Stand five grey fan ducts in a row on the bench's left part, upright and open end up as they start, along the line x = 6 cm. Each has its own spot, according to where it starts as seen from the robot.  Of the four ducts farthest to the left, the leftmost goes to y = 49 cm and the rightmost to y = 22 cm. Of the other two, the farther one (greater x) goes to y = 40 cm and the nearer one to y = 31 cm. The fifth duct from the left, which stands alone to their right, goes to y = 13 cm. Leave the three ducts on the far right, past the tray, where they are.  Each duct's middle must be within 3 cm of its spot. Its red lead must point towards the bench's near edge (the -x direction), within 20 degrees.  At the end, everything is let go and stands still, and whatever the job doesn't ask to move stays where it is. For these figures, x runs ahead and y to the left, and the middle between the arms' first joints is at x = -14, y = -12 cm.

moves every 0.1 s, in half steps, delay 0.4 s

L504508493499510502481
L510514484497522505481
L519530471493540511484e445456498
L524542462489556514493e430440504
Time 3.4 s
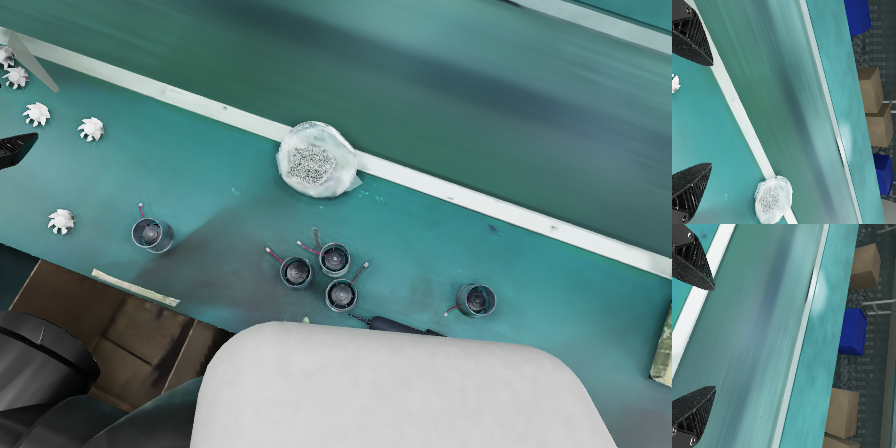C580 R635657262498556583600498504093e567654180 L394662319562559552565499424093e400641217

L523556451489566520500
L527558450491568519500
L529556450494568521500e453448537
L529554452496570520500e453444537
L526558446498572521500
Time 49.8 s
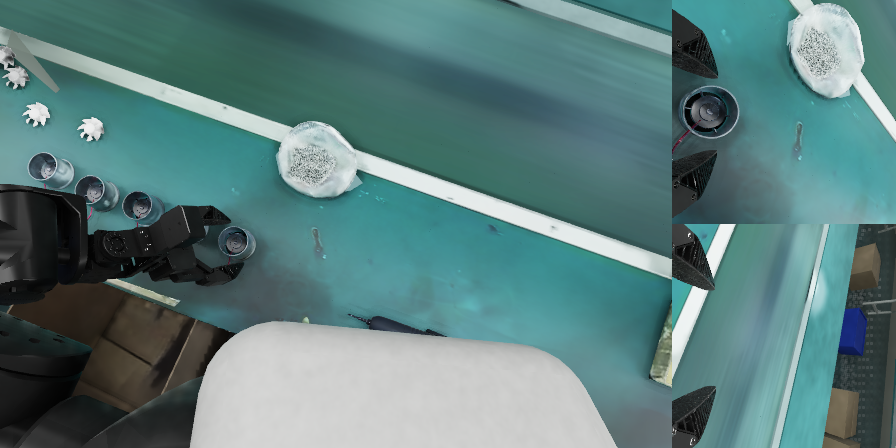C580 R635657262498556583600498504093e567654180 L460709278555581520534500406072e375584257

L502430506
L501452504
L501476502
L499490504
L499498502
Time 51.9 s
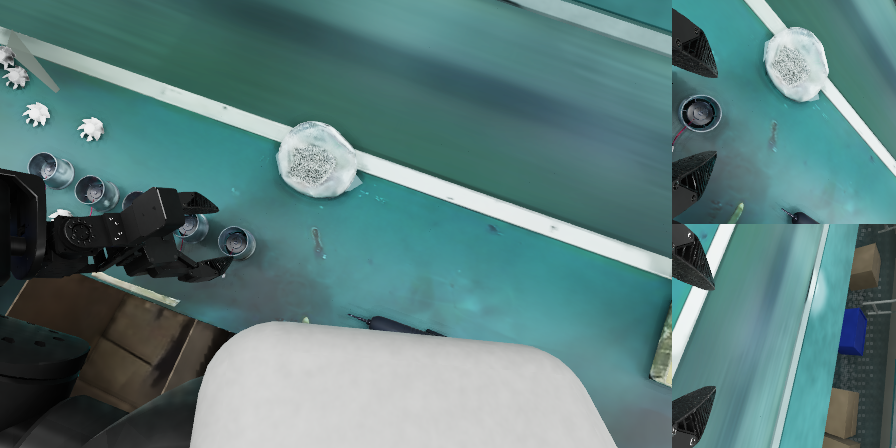C580 R635657262498556583600498504093e567654180 L460688279555581520534500406073e377564256

done
